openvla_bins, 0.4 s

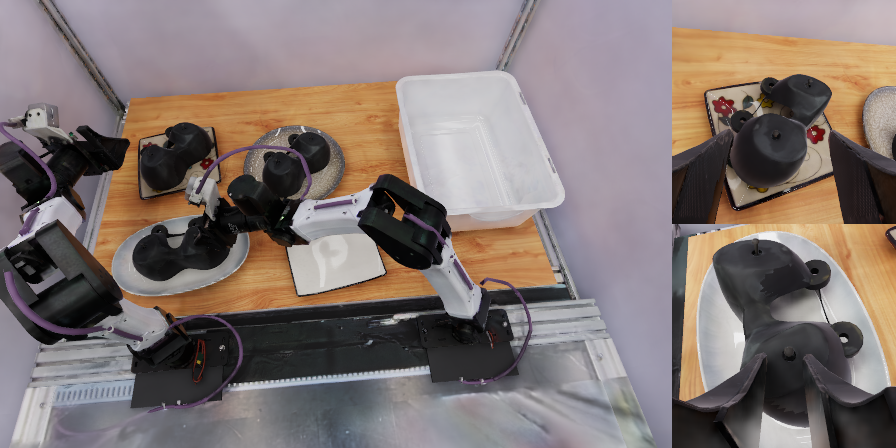R -296 25 823, -96 12 27, 5 -82 56, 30. L -487 -174 813, 16 -79 59, 96 -2 -30, 69. Camera 847, -1 -47 -88

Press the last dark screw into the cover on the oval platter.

164 109 93 130 127 130 205 128 128 128 128 128 128 202
